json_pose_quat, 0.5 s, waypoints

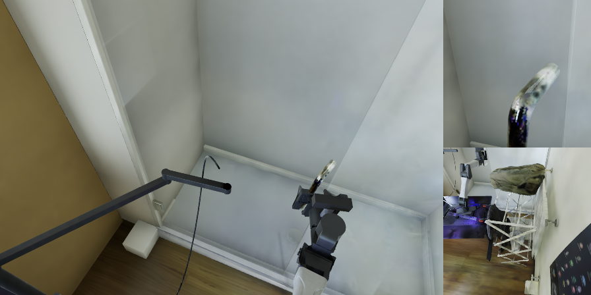R 638 -280 262, 99 -13 3, -13 -99 -6, 74. Camera 168 6 1010, 66 -1 -76, -1 -100 1
{"arm": {"position": [0.638, -0.280, 0.262], "rotation": [0.026, 0.694, -0.068, 0.716], "gripper": 0.074}}

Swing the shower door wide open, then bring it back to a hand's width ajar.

{"arm": {"position": [0.650, -0.280, 0.246], "rotation": [0.020, 0.708, -0.087, 0.700]}}
